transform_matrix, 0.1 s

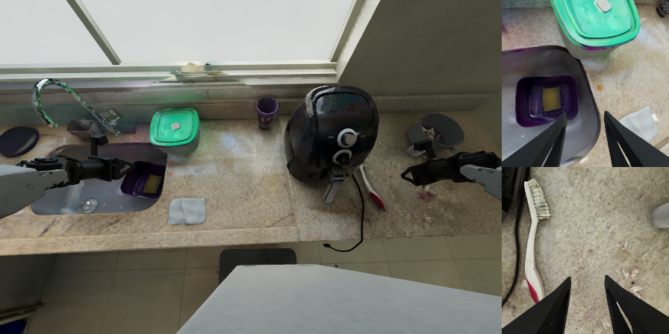R 416 -527 100, 29 2 -96, 26 -96 6, 43. L 447 487 124, 46 -38 -80, -29 -92 27, 47. Base. Head 0 65. Camera 164 61 736, 41 -2 -91, -1 -100 1
right matrix: 0.920 0.261 0.291 0.416 0.266 -0.964 0.024 -0.527 0.287 0.055 -0.956 0.100; gripper: 0.043
left matrix: 0.838 -0.288 0.463 0.447 -0.108 -0.920 -0.377 0.487 0.535 0.266 -0.802 0.124; gripper: 0.047
base: 0.000 0.000 0.000
head: 0.000 1.137

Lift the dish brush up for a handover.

right matrix: 0.913 0.295 0.281 0.397 0.295 -0.954 0.044 -0.507 0.282 0.043 -0.959 0.095; gripper: 0.044
left matrix: 0.838 -0.288 0.463 0.447 -0.108 -0.920 -0.377 0.487 0.534 0.266 -0.802 0.124
head: 0.000 1.139
